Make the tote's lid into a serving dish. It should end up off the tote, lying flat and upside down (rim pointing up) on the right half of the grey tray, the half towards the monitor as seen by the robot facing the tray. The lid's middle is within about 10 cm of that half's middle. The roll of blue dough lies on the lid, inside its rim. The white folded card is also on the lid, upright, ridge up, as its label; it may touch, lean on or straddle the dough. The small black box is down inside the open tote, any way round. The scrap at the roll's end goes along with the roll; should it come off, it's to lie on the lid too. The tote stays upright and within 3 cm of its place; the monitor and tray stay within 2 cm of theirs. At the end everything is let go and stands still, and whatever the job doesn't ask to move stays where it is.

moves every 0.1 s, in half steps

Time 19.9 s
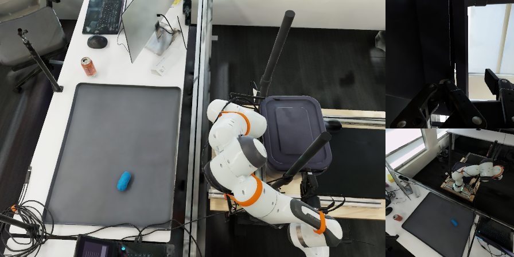C563 R622801354506506600499400506050e535726333

R506480507517492501500
R505482509513492502500
R502482510510492502500
R502484510510492502500
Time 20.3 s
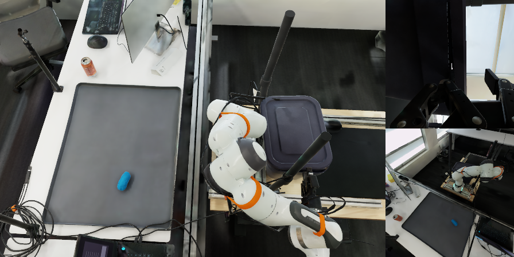C563 R623799354505503600499400503050e535728331

R500488509510492502500
R498494508508494502500
R497496507506496501500
R495498506506496501500
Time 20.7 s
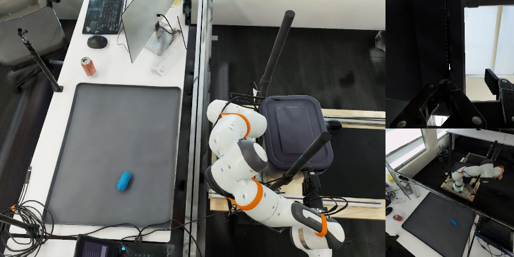C563 R624798354504502600499400502050e536729331

R495498506
R495498506
R495498506
R495498506
R495498506
R495498506
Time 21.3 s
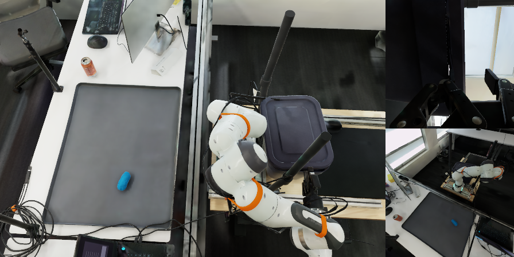C563 R624798354503501600499400501050e536730330

R495498506
R495500506
R495500506
R495506497
R494512488
R492514465
R493514446
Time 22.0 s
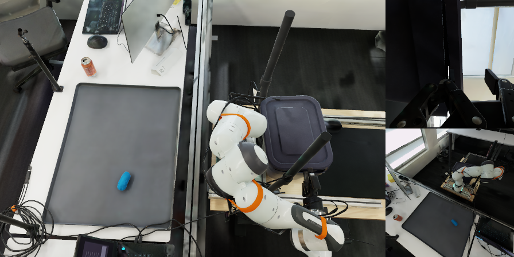C563 R624799353503499600500400500050e537731330

R492520452488498501512
R495528460475500501512
R493538486459500503520
R495542502450500503511
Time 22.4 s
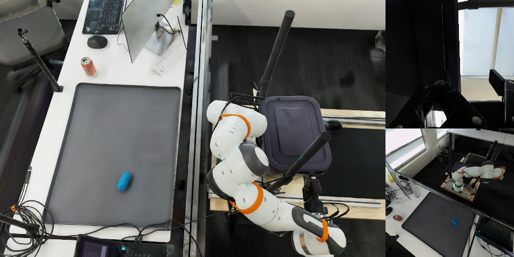C563 R624800350502504600499400504066e537731329

R491538509450500503510
R485536513451500501512
R479538512453500500510
R476540509457500502508
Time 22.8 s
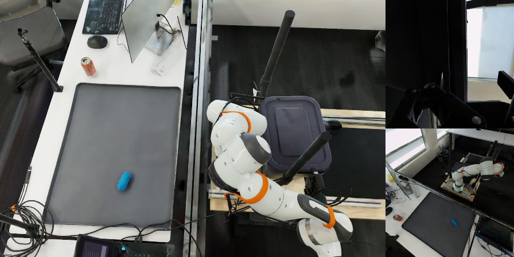C563 R626802354501520598500402520083e538723334

R476540504460500501500
R476538500464500501500
R478536496465500499505
R479536497465500499505
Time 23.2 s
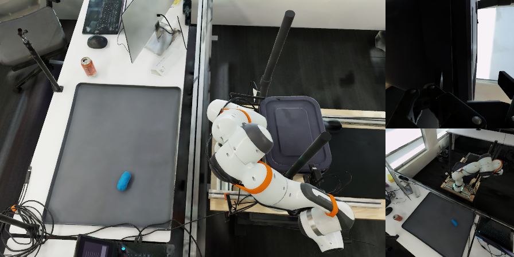C563 R626804357501528596501404528084e539717339

R479534492466500497500
R478530490472500498500
R479526483477500498500
R481524480481500498500
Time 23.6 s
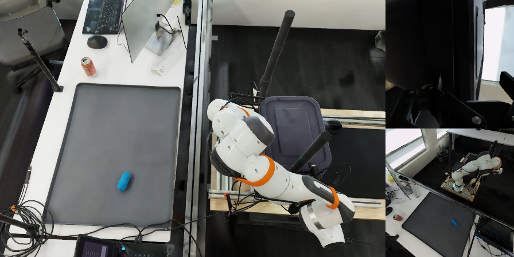C563 R625805359500535594501406535088e539713343

R483522479481502498500
R484520477484502497500
R484516482486500498500
R488510488489500499500
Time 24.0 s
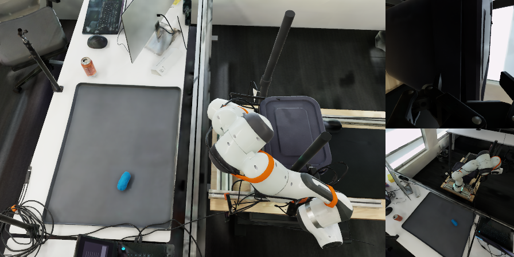C563 R624807356502540592501408540088e538712345

R495506496
hold
hold
hold
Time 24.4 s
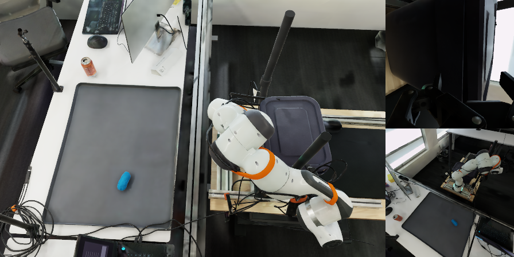C563 R623808356501543590501410543088e539710347

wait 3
R502508510504500500500
R502518523
R502530529
R502538534507500499500
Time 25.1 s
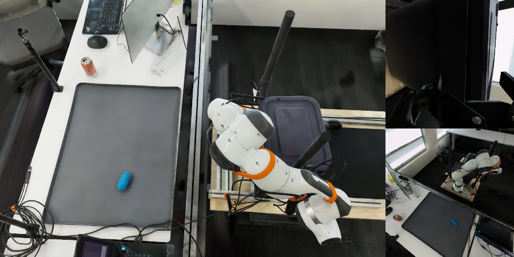C563 R622810359501543590501410543088e539710346

R504540524507500499500
R504540515505500498500
R506528505
R507516503
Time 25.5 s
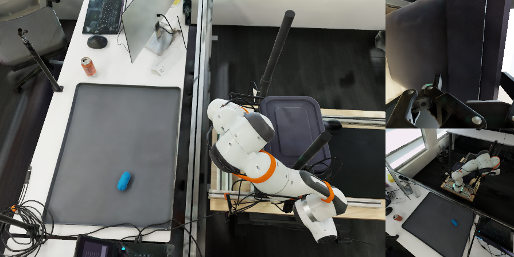C563 R622815361501542591501409542088e539711345

R509508491
R512506479
R512506470504502500500
R514506465
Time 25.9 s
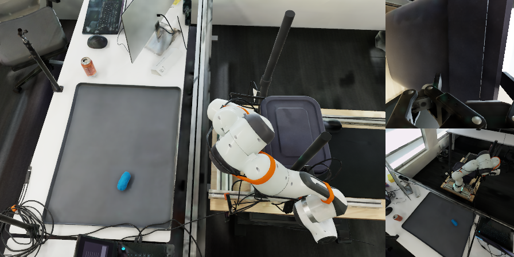C563 R623815360502542591501409542088e539712344

R514506462
R512506466
R509508467
R509508467
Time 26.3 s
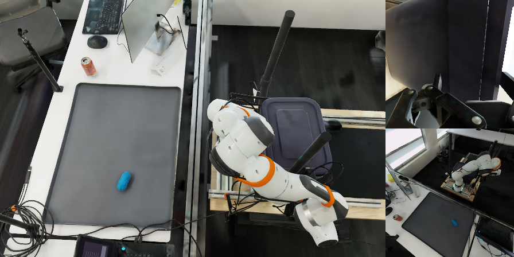C563 R624815358502542591500409542088e539713343

R508508464
R508508464503502504500
R507508470
R507508477
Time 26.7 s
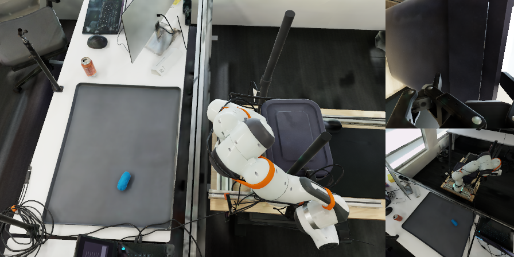C563 R624815355503542591499409542088e539714342

R505510480
R506510483
R506510483
R505510485
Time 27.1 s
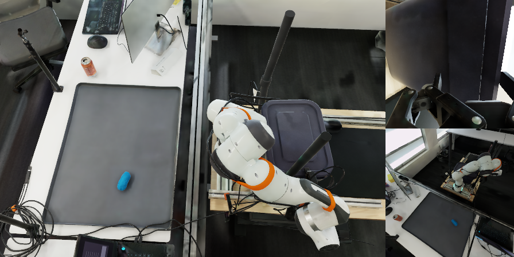C563 R624815354502541591500409541088e539715341

R503510488
R502510490
R502510492
R500510496
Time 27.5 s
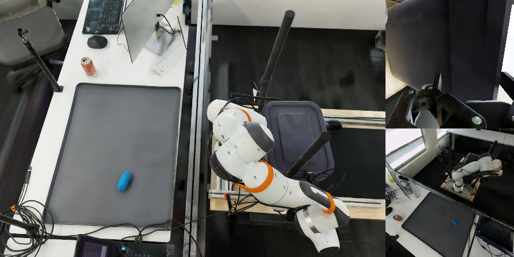C563 R625815353503540592501408540088e539716340

R500508500
R500508500
R500508500
R500508500
R500508500
R500508500
R500508500
R500508500
R500508500
R499506493
R499506488
R500504487
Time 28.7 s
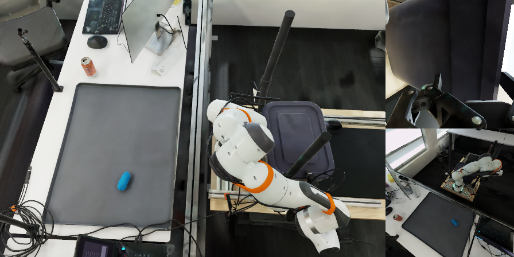C563 R624815352503541591501409541088e539717339

R499504484
R502498487
R504492491
R504490495
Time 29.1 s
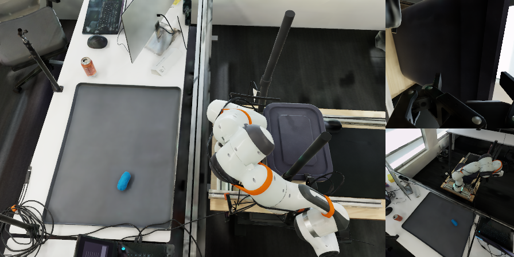C563 R624817348503542591502409542088e539718338

R504488502
R502488505
R502486510
R502486510
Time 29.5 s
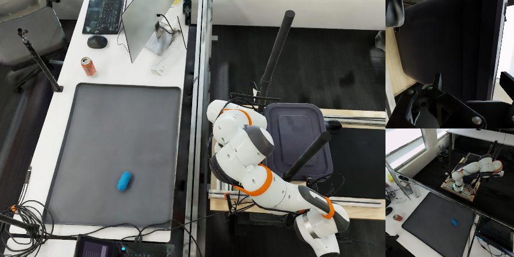C563 R624817347503542590502409542088e539719338

R501484512
R502486510
R503488508
R504490506
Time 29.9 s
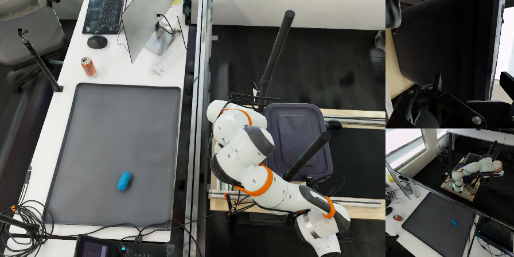C563 R624817348502541591502409541088e540719338

R505490504
R505492503
R504494502
R502496501
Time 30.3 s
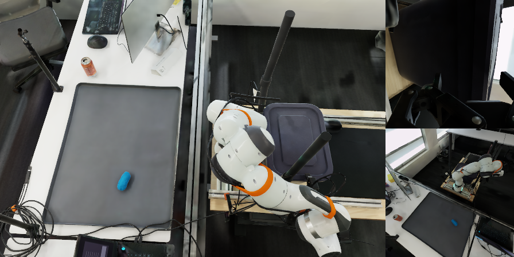C563 R624816349502541591502409541088e540719338

hold
hold
hold
hold
R500496496507500499500
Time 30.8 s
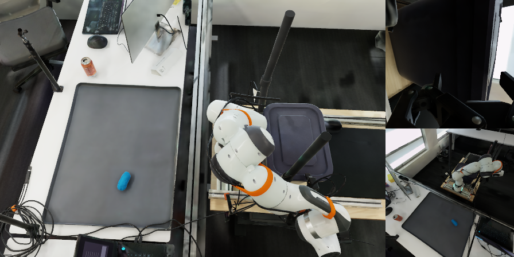C563 R624815349502540592502408540088e540719337

R501492494516500499500
R505488485529500498494
R507486477541500497494
R510488469549500499483
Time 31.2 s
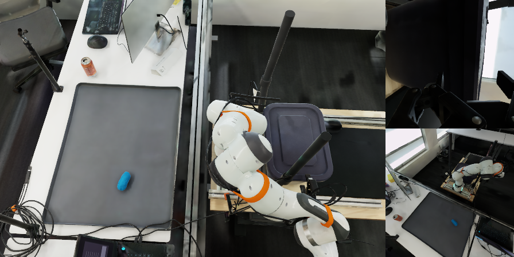C563 R623812347502528596501404528080e539725333

R515492467554498499488
R518496475549498499478
R519498483542498500488
R515498501529498500481
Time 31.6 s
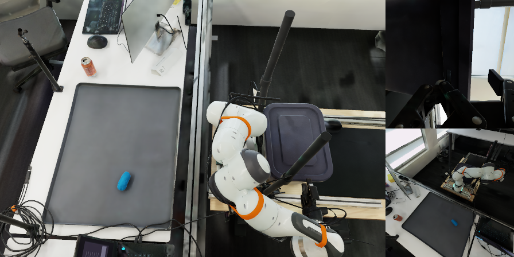C563 R624809345503506600500400506059e539738326

R512498512515498501491
R507498512505498503493
R505498509
R503492508
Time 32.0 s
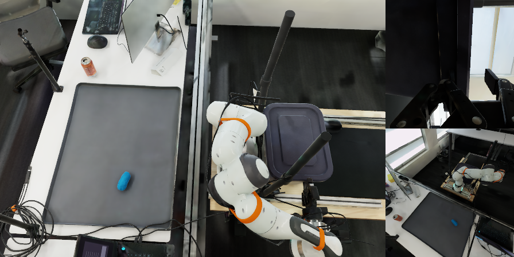C563 R625809345503499600499400499050e539742324

R504486506
R502468505
R500454504
R497440501495498502500
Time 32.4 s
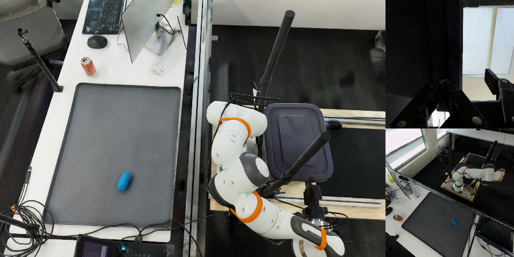C563 R626805346502498600498400498050e539741324

R494432499494498504500
R493434501498498504500
R492444503
R493462506514500504500
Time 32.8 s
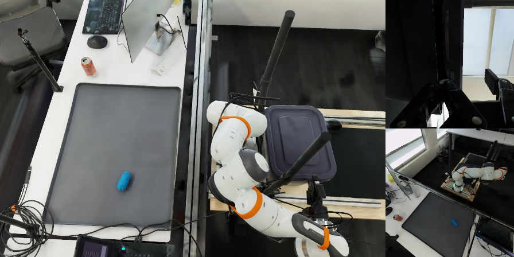C563 R626797345502498600498400498050e539737326

R496480509522500504500
R498492510537500502500
R499500511547500503500
R503502512552498502500
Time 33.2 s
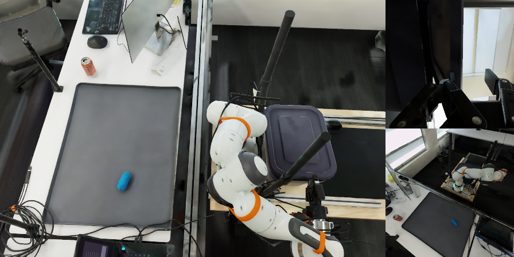C563 R625793345502482598499402482050e538741324

R506502512555498502500
R508500511544498501500
R507498508535498501500
R506498505520498500500
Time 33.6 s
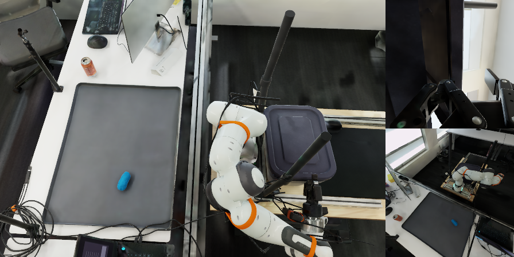C563 R625792347502461592498408461050e537751321

R505500503510496502500
R505500503
R505502503
R505502503
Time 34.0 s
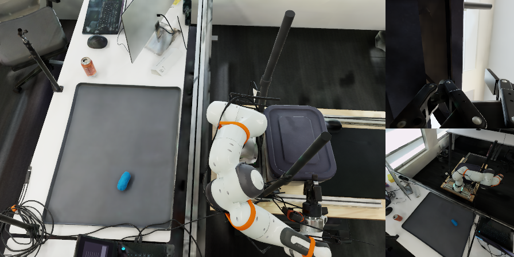C563 R625792347502457590498410457050e537753321

R505504503
R505504503
R503504504
R501504503
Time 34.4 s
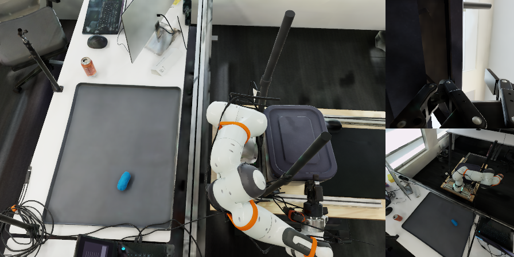C563 R626792347501457590499410457050e539753320

R498502504
hold
hold
hold
hold
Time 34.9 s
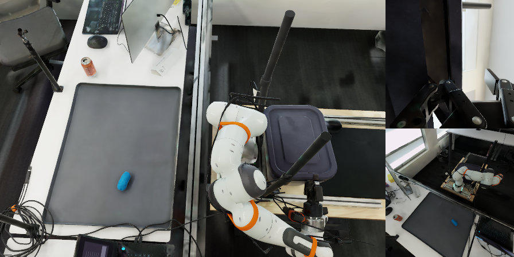C563 R626792347501457590499410457050e539753320

R498498504498500499460
R498498504500500500460
R498500504500500500460
R499500502500502500462
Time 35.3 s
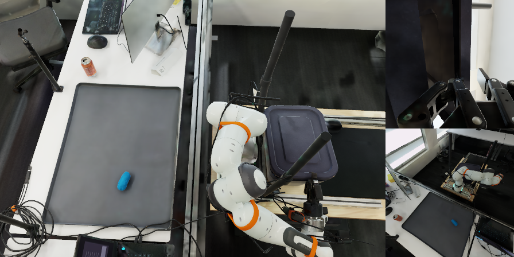C563 R626792347501457590500410457024e539753320

R499500502500502500471
R500500500498502499481
R501500498498502499483
R501500498498502499483
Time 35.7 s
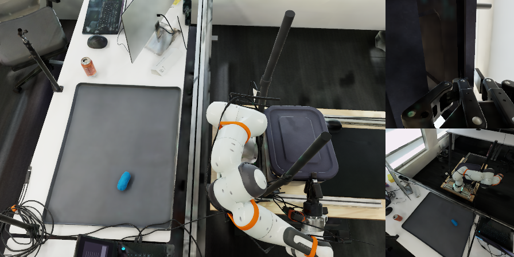C563 R626792348501457590500410457017e539752321

R501502498498502499483
hold
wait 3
R500482500504502500490
R501462503509502500490
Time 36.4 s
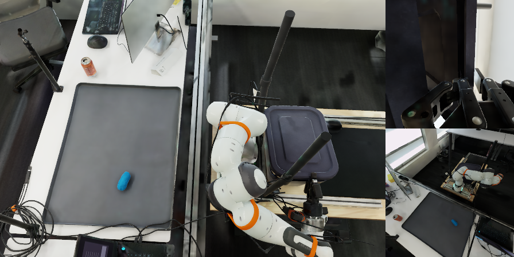C563 R626791347501457590499410457017e539752321

R501436507513502500490
R500414513518500500490
R498400519521498501490
R495394524523496502490
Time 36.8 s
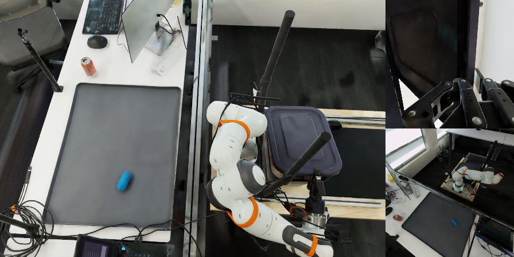C563 R627782349503451587497413451016e537748322

R493402523523494502490
R492410521521494503490
R490434515516494503490
R491454509512494503490
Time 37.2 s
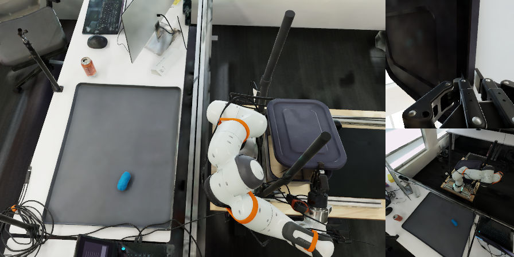C563 R627773352503446584497416446015e535743324

R489468504510494502490
R493474501508494502490
R494476499508494502490
R494476499508494502490
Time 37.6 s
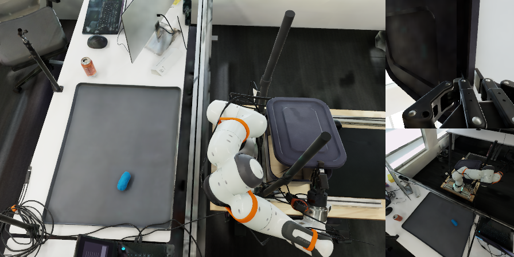C563 R626772352503445583497416445015e535742324

R494478499506494501490
R495484497504494500490
R495492496
R497498496
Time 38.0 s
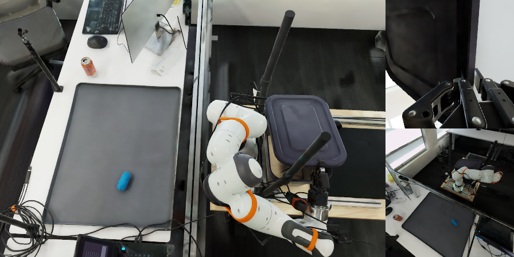C563 R626769352502443582499418443015e534742325

hold
R500502496
R502502496
R502502496
R502502496
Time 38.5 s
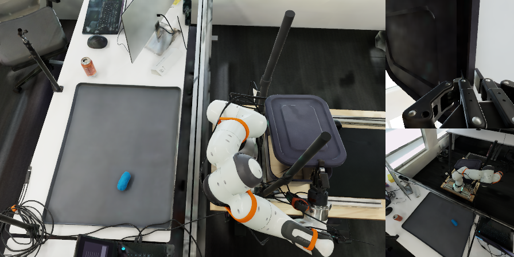C563 R626769352501443582499418443015e534742324

R502502496
hold
hold
hold
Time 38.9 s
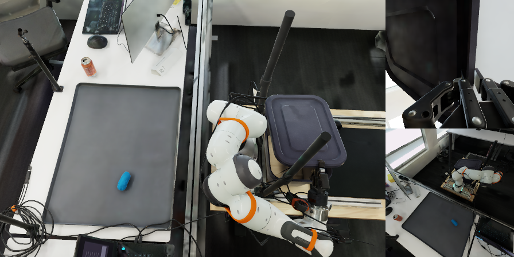C563 R626769352501442582499418442015e534743324

hold
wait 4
R512492499496506500490
R523482493492512498490
R548462483484526497490
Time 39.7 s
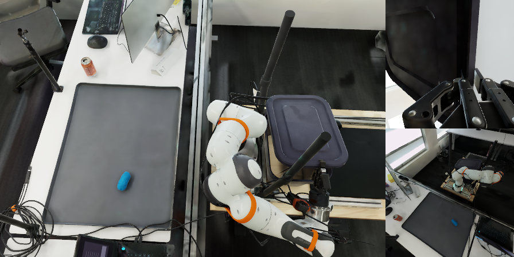C563 R626768351501443582498418443015e534743324

R570446473477540498490
R583428455470552499490
R586416444464560501490
R577410426463564504490
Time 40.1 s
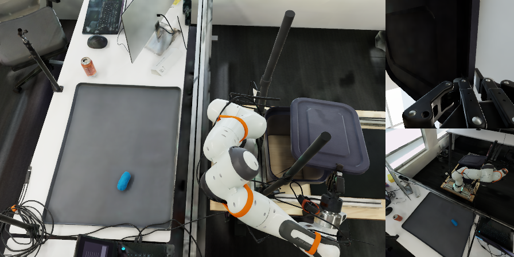C563 R638755342519450584483414452015e531735329

R568408413462566506490
R544412397462562511490
R530416386462560515490
R506424375464554520490
